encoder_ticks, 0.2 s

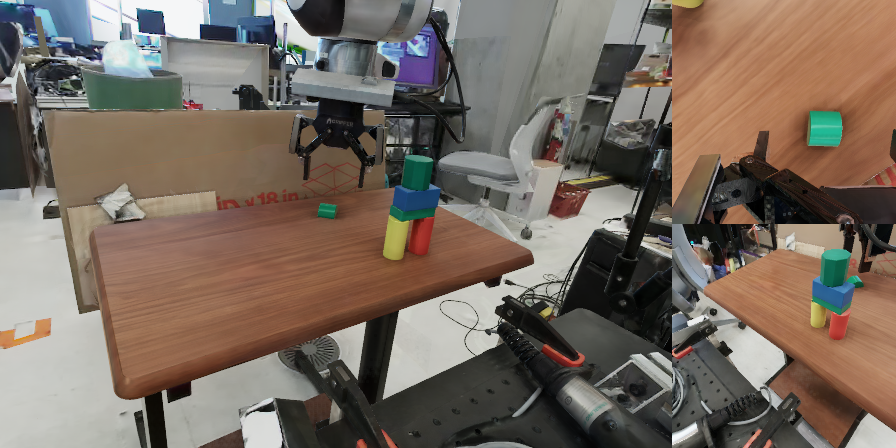R joints -5 36 3 -102 -2 138 36, 664 -23 65, 1 1 -100, 60 80 2, 83. Camera 112 310 273, 78 -49 -40, -50 -86 9
1990,2452,2083,893,2020,3617,2456,83

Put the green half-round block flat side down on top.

2005,2515,2067,949,2013,3622,2497,84
